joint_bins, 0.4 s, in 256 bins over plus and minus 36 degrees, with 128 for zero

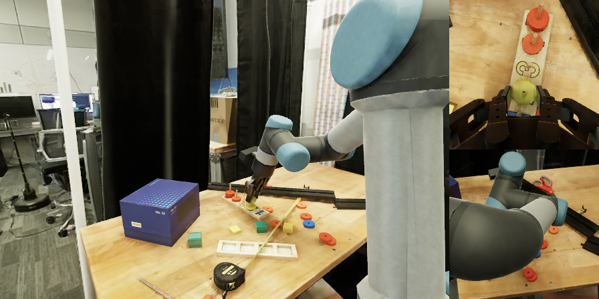R joints -213 -78 115 -142 -78 -36, 576 -149 62, 34 3 -94, 9 -100 0, 33. Camera 52 474 444, 71 -66 -25, -69 -73 -3

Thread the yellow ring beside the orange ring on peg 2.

128 129 129 126 128 128 51
